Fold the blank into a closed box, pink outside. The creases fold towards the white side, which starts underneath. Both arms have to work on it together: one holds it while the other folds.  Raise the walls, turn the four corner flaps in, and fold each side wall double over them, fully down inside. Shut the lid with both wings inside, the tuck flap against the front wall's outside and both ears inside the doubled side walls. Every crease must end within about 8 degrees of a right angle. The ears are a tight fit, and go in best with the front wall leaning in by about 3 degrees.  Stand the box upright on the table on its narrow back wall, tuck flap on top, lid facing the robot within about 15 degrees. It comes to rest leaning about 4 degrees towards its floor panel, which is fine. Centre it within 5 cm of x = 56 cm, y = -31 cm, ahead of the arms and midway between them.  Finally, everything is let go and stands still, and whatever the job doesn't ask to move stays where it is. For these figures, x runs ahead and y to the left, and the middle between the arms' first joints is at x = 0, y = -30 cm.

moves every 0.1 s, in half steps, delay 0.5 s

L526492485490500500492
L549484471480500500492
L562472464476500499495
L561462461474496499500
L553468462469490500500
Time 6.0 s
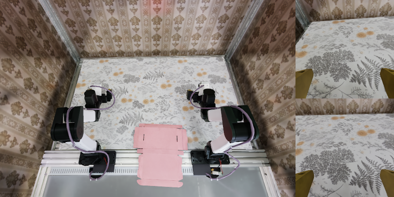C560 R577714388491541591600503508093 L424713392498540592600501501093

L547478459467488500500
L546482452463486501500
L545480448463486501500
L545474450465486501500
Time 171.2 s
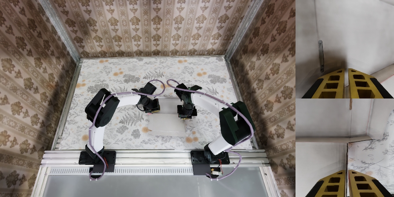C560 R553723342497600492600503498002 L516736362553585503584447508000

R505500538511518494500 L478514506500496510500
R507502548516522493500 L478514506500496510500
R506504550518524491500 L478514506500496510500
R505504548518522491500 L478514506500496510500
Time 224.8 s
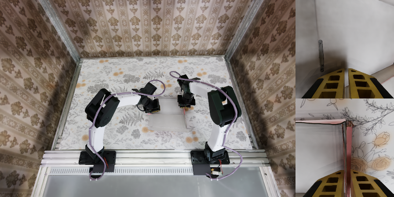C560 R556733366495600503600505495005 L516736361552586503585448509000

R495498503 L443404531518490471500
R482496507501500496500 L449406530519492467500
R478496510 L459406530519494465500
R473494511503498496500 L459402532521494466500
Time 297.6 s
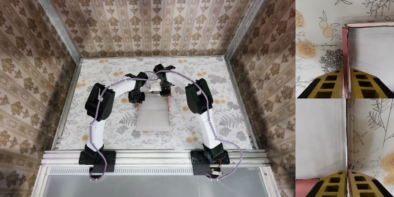C560 R522732388497600501501499600002 L483735374504600501600496502005

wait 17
R502502498500502500523
R502502498500502500523
R500500500500502500516
R497492505
R497490505
R497490505
R497490505
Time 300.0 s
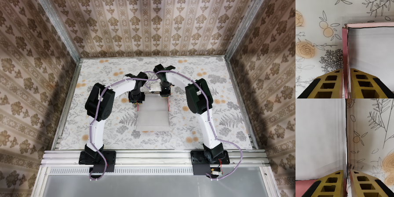C560 R522734388498600501501499600023 L483735374504600501600496502005

R497490505
R499470506
R501450506
R506436501
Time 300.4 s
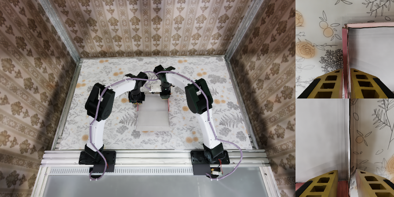C560 R522734388497600501502499600023 L483735374504600501600496502005

R512430492
R520436471491512504507
R527440457488526510507
R534440446484538517500
R537434440483546521500
R533434439485550525500
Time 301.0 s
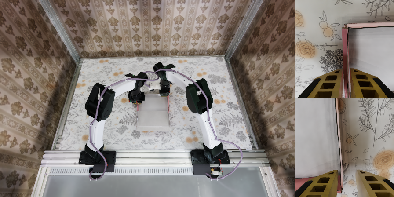C560 R521728390496600502502498600024 L483735374504600501600496502005

R529440439485550525500
R525444438482550527500
R522446441484550527500
R522446443484550529500
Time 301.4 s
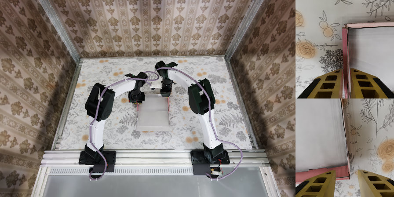C560 R525724386493600498516503599029 L483735374504600501600496502005

R520446443484550529500
R514450440486550530500
R511458435486550528500
R508464430488548528500
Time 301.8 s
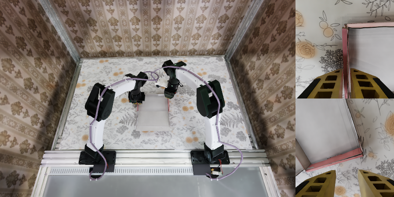C560 R530718379482598494539512591029 L483735374504600501600496502005

R505466436490548529500
R505466438490550531500
R504466442490550531500
R504466442490550531500
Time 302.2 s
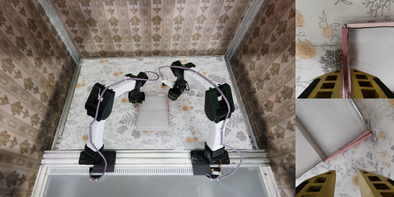C560 R535714371472596491558524577029 L483735374504600501600496502005

R504468442492548531500
R504470440492548531500
R504470442490548531500
R504470442490548531500
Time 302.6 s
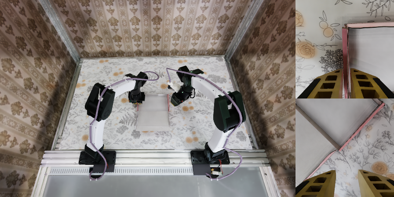C560 R539712358461592493574536556029 L483735374504600501600496502005

R504472442490548529500
R497482442490548529500
R489492443490546529500
R483500445488546530500
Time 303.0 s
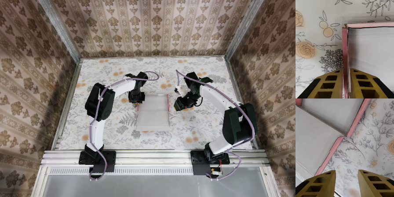C560 R541710349452588497581545538029 L483735374504600501600496502005

R480502447488546528500
R477500451490544529500
R475498452492542529500
R480494469495532525500
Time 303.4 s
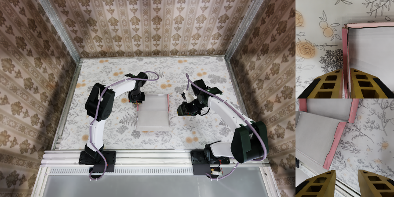C560 R544709338444582506582555511029 L483735374504600501600496502005

R481496474493528523500
R482496478496526520500
R483500472496524520500
R488498479499520516500
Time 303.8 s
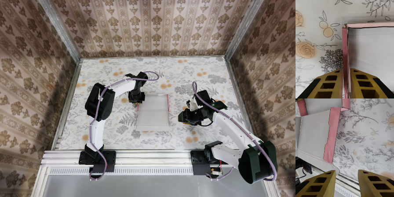C560 R543711330440579513578562492029 L483735374504600501600496502005

R491504494502516511500
R489510504503510507500
R486514507505506505500
R486512509509502506500
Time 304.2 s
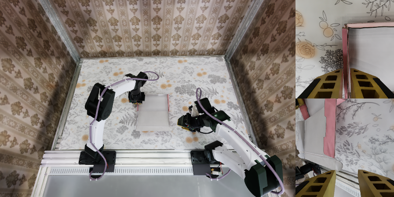C560 R541712324436575518571567479029 L483735374504600501600496502005

R486512509509502504500
R490508510509502504500
R492502511509500504500
R496500509511500504500
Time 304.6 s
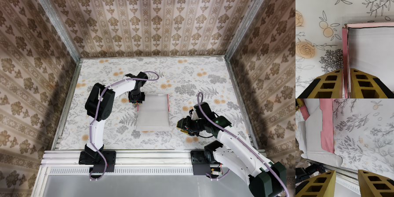C560 R540713322435574519568568472029 L483735374504600501600496502005

R496500507509500504500
R496502507509500504500
R497502505509500504500
R497500505507498504500
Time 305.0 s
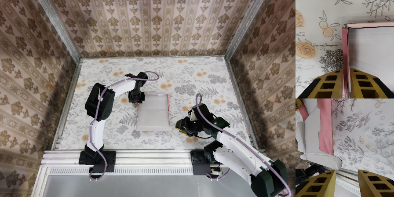C560 R539714323435573520568568472029 L483735374504600501600496502005

R497496504505498503500
R497494504505498503500
R498496502
hold
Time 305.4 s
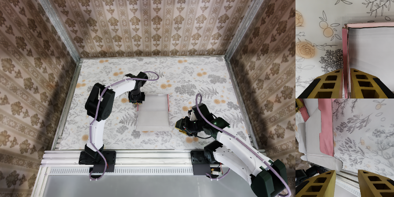C560 R539715323435573521567568472029 L483735374504600501600496502005

hold
hold
hold
R492506498
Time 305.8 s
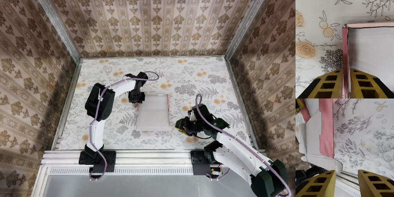C560 R539715324434572523567570474029 L483735374504600501600496502005

R484510497502496500500
R486510497
R493506503
R486502507
R474502507
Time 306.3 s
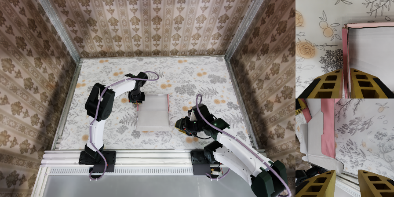C560 R538715324434571523566570474029 L483735374504600501600496502005

R464502507
R465502511498508500500
R476498516500510500500
R486494518502512502500
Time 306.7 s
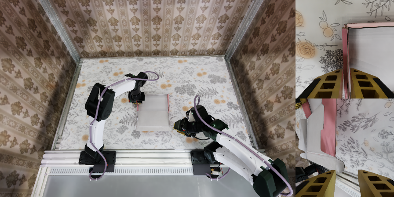C560 R536715323432570522567571478029 L483735374504600501600496502005

R493492515502510502500
R496494511500508500500
R498496508500506500500
R498496508
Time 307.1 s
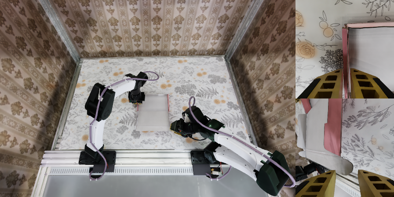C560 R531717322433571519568570479029 L483735374504600501600496502005

R498496508
R500494508500504500470
R502494509500504500470
R504492509500502500489
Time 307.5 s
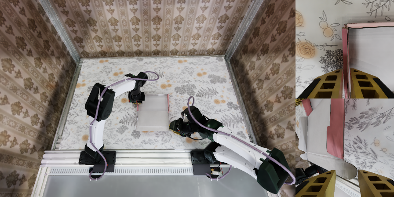C560 R531716323433571521567571478029 L483735374504600501600496502005

R506492511
R508490512
R509490514
R508490512
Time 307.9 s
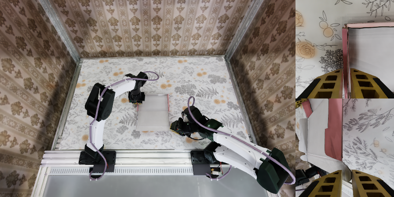C560 R531716323433571522567571477001 L483735374504600501600496502005

R508490512
R508492512
R508492512
R508492510501498484500
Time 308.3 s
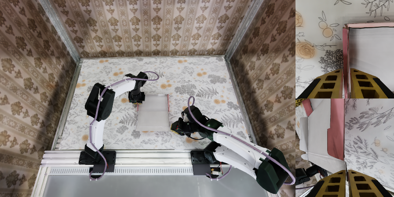C560 R531716323432570521566571477001 L483735374505600501600495502005

R506494509502494472500
R507498506502490462500
R507506504504490458500
R509506506507488456500
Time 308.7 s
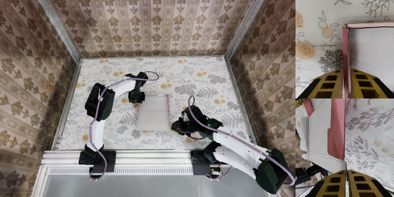C560 R531716323431570521566572476001 L483735374505600501600495502005

R509502508508488459500
R509502508507488456500
R509502508507486456500
R509502508507486455500
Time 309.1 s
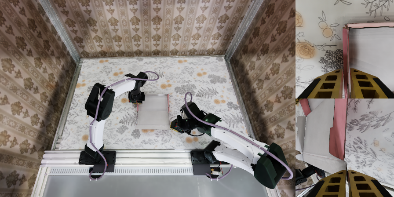C560 R531715324441579516576561478001 L483735374505600501600495502005

R509500508507486455500
R508500510507486455500
R506500509507484456500
R508500510508488469500
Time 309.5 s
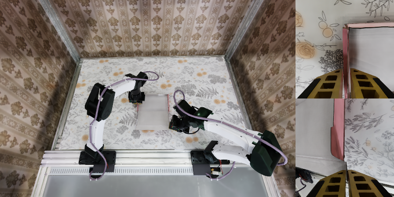C560 R530714324457590512588544484001 L483735374505600501600495502005

R508500510508494481500
R506500509508496489500
R507500507508496491500
R507500507508496491500
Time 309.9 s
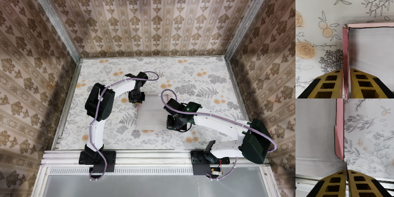C560 R530714324477597508597524492001 L483735374505600501600495502005

R507500507507498493500
R507500507506498493500
R505502505503500495500
R504502503
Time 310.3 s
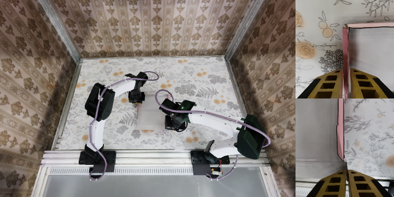C560 R530714324482598509598519494000 L483735374505600501600495502005

hold
hold
L501500496
L499500496
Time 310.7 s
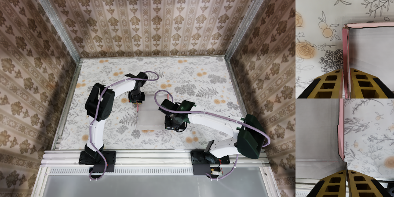C560 R531714325484598511599516496000 L483735374505600502600495502005

L499500496
R500500500501500496500 L501500496
L501500496
L499500496
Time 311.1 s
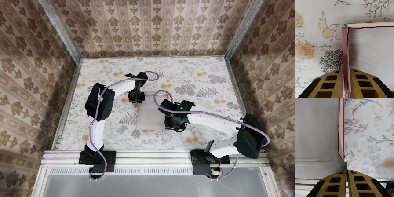C560 R531714325485598511599515497000 L483735374505600502600495502005

L499500496
L499500496
R500498502500500500524 L499500496498502500511
R500498500500500500524 L499500496498502500511
R498500498498500502516 L499498496498500500508
R498502491493500503500 L500492502
R496502489493500505500 L499492504
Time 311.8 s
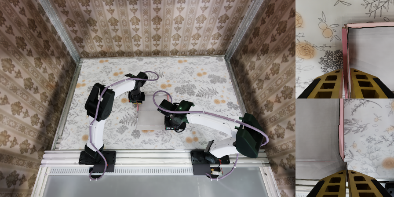C560 R531714325486598511599514497000 L483735374505600502600495502005

R496502489493500505500 L499492504
R496502489493500503500 L499492504
R498502491493500503500 L499492504
R499488496 L499492514491500502500
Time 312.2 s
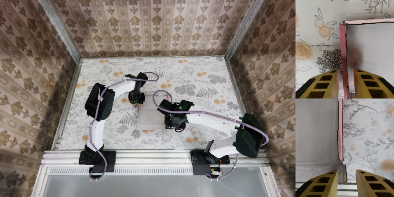C560 R531713326488598514599513497023 L483736373506600501600494501016

R500474500 L499492524481500502500
R499460504 L496496530473500503500
R506456501 L487506514462500505500
R511478525506496489510 L482508498456502505500
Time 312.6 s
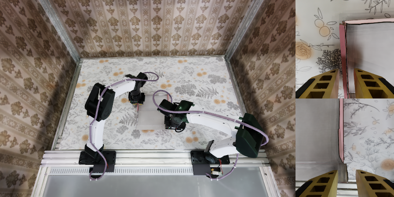C560 R531713326487598513599514497023 L483736373506600501600494501016

R514502550514494482510 L486506491452504507500
R516514544512494482506 L486504479460504506500
R514516554518492481500 L485504464470504506500
R506510560522490484500 L483502454476504505500
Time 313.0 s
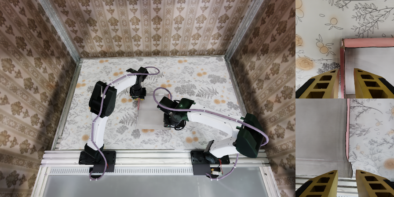C560 R529708328483598514598518496023 L485734382507600496600493503016

R501508567525490487500 L487500465483502505500
R499504555520492490500 L491502472485502503500
R498500549520492490500 L491502476487502502500
R499498547518492491500 L494504480489502502500
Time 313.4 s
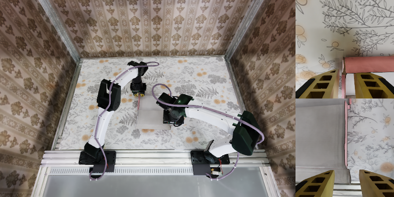C560 R530710333490598516599511496033 L485735385506598483600494503016

R499500547518492491500 L497504487494502501500
R502502541516494491500 L495506493
R501500537516494491500 L496506497
R499500535516494491500 L496506497
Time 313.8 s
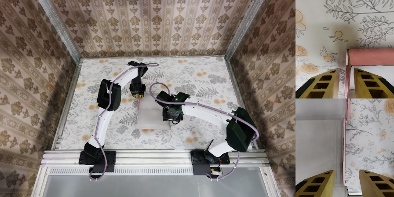C560 R530711339493597522600507498033 L484735383505597478600495503016

R499498536516494493500 L498506498
R501498537516494493500 L498506498
R500496531514496493500 L498506498
R501496525511496494500 L498506498500498502490
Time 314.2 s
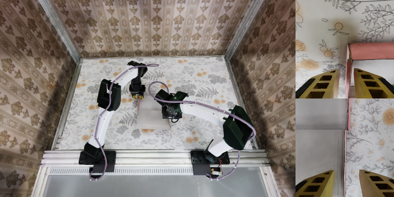C560 R530712343495597526600505500033 L484735381505597476600495502016

R500496520509496494500 L498504500500498502490
R501494516507496493500
R501494515507496493500
R503494515507496495500
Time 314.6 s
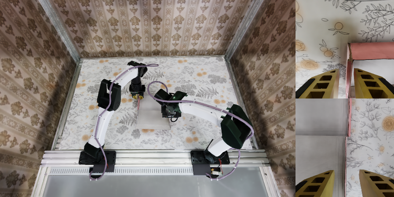C560 R530713346496596529600503501033 L484735381505597476600495502016

R504498509507496495500
R503498507505498497500
R501500504
hold
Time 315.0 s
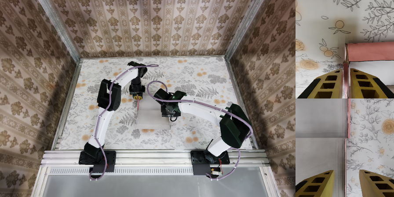C560 R529712347497595530600503501033 L483735380505597475600495502005

hold
hold
hold
R499516496
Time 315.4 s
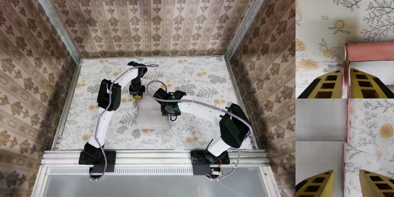C560 R530712349498594533600501503033 L483735380505597475600495502005

R499530494498498498500
R500544490
R503556484497498495500
R505544485
R502526488
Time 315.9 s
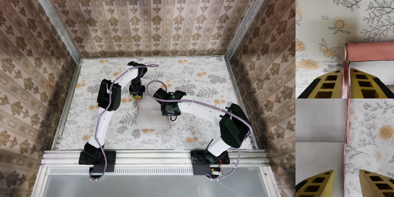C560 R530712349498594533600501503033 L483735380505597475600495502005

R500514492
R502512490
R505512487
R507514487
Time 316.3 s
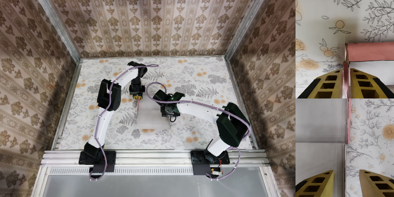C560 R530717349499594533600500503033 L483735381505597475600496502005

R507512487497500495466
R504506493498502498466
R503502496498502500487
R501502496
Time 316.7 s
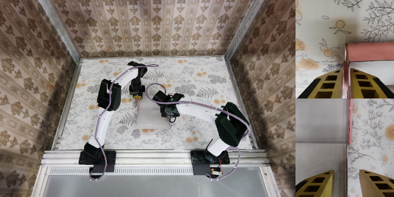C560 R529718349498594534600501504033 L483735381505597475600496503005

R501502496
R501502496
R501502496
R501502496
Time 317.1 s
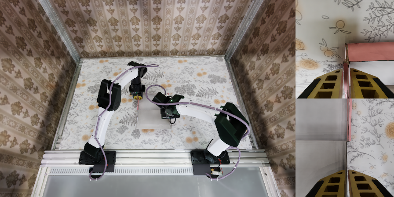C560 R530719348499594534600500503002 L483735381505597475600496503005

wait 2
R500498502485500501499
R499492506473500501499
R496486507463498501499
R498484510456498503499
R501486506453498503499
R501486506453498503499
R501488506453498503499
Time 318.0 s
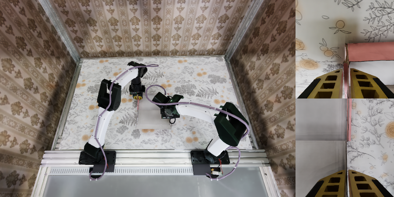C560 R530719348500595530600499503002 L483735381505597475600496503005

R501488506454500503499
R500492502466500505499
R499492504468500506499
R499494506467500503499
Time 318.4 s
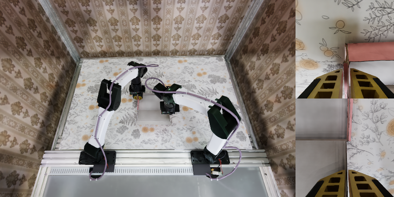C560 R530717351501600509600499504002 L483735381505597475600496503005

R499494506471500504499
R499494506469500504499
R499494506467500503499
R499494504471500504499
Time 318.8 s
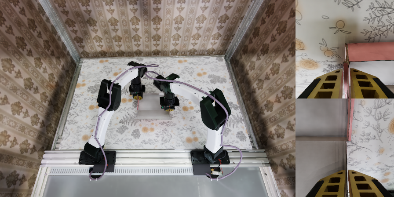C560 R530716353500600492600500503002 L483735381505597475600496503005

R500496500481500504499
R499498496489502504499
R499498496491500502499
R499498496491500502499
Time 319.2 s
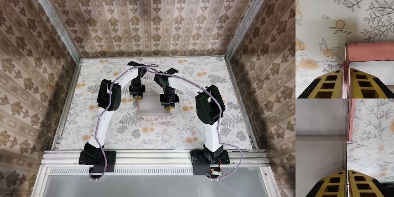C560 R530716354500597477600501504002 L483735381505597475600496503005

R499498496491500502499
R499498496493502503499
R499498496495500503499
R499498494
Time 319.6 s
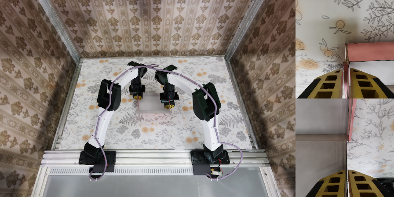C560 R530716355500596472600501503002 L483735381505597475600496503005

R499498494
R499498496
R499500496
R499500494
